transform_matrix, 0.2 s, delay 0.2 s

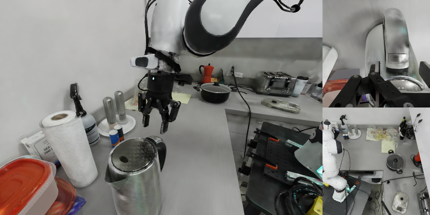R 472 404 249, -5 28 -96, -100 -9 3, 61. Camera 253 641 494, 55 -68 -48, -78 -63 1
matrix: 0.075 -0.996 -0.050 0.472 -0.957 -0.086 0.277 0.404 -0.280 0.027 -0.960 0.249; gripper: 0.061

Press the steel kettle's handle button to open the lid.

matrix: 0.087 -0.995 -0.044 0.469 -0.913 -0.097 0.397 0.391 -0.399 0.005 -0.917 0.252; gripper: 0.022
